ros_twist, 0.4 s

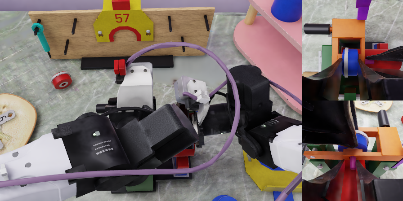R 248 -18 159, -6 98 -18, 100 7 0, 20. L 249 24 188, 78 2 -62, 4 -100 2, 28. Camera 5 -10 706, 51 1 -86, 1 -100 -1

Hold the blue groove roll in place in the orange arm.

right_twist: {linear: {x: 0.001, y: -0.027, z: -0.003}, angular: {x: 0.00, y: 0.07, z: -0.01}}
right_gripper: {position: 0.020}
left_twist: {linear: {x: 0.000, y: 0.000, z: 0.000}, angular: {x: 0.00, y: 0.00, z: 0.00}}
left_gripper: {position: 0.016}
